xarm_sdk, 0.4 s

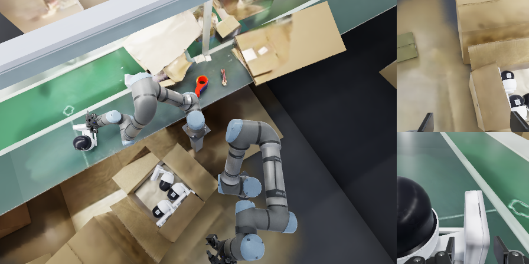R 605 -738 142, 68 -50 -54, -49 -86 17, 49. L 376 334 440, 49 1 -87, 0 -100 -1, 88. Camera 242 56 1419, -16 -21 -96, -78 62 0
right.set_servo_cartesian([604.5, -738.4, 142.0, 162.3, -55.2, -15.0])
right.set_gripper_position(475)
left.set_servo_cartesian([375.8, 334.0, 439.6, -179.3, -29.2, -0.2])
left.set_gripper_position(850)

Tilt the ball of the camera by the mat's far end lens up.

right.set_servo_cartesian([593.7, -726.6, 169.9, 165.0, -48.4, -18.2])
right.set_gripper_position(469)
